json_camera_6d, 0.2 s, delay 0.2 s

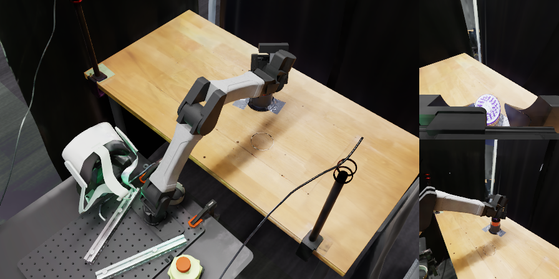R 197 -228 1452, -1 -50 86, 100 0 0, 74. Camera 1137, 0 -62 -78
{"arm": {"position": [0.197, -0.228, 1.452], "rotation": [-0.001, -0.864, -0.504, 1.000, -0.004, 0.005], "gripper": 0.074}}

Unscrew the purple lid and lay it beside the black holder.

{"arm": {"position": [0.202, -0.232, 1.449], "rotation": [0.156, -0.842, -0.517, 0.919, 0.316, -0.236], "gripper": 0.074}}
